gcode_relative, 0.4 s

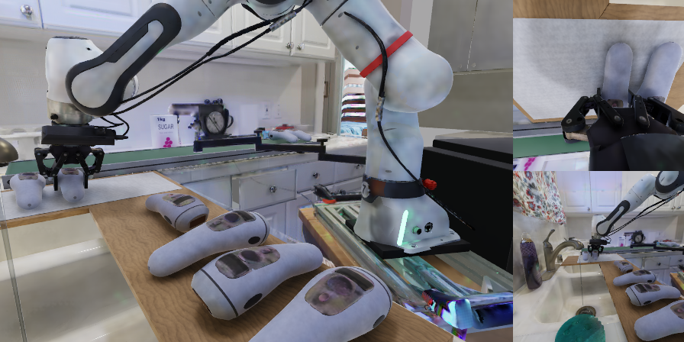R 734 -201 34, 19 -19 -96, 89 45 9, 60. Camera 400 591 237, -16 -96 -22, -99 17 0

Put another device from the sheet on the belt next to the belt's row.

G91 G1 X0.0 Y4.3 Z46.9 A0.0 B0.0 C0.0 S19.4
